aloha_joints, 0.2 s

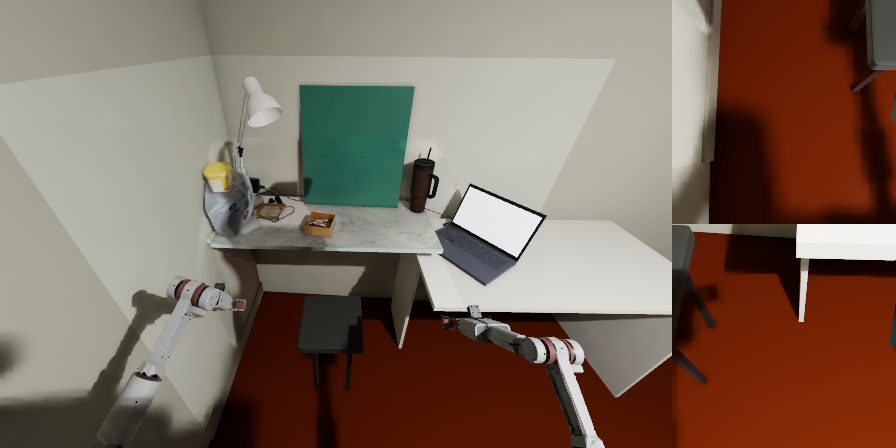R joints 103 -77 -85 -97 17 64 -3, 633 -385 55, 73 3 -68, 1 -100 -2, 78. L joints -101 -93 110 -106 9 89 -16, 671 321 66, 51 0 -86, -3 -100 -2, 78. Torso joints 644. Base. Camera 110 -2 774, 82 -2 -57, -2 -100 0
[-1.771, -1.628, 1.925, -1.843, 0.164, 1.545, -0.286, 1.00, 1.796, -1.339, -1.492, -1.700, 0.292, 1.121, -0.055, 1.00, 0.644, 0.000, 0.000, 0.000]

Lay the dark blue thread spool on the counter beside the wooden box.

[-1.904, -1.673, 1.942, -1.786, 0.134, 1.699, -0.288, 1.00, 1.767, -1.331, -1.476, -1.794, 0.299, 1.186, -0.042, 1.00, 0.644, 0.000, 0.000, 0.000]
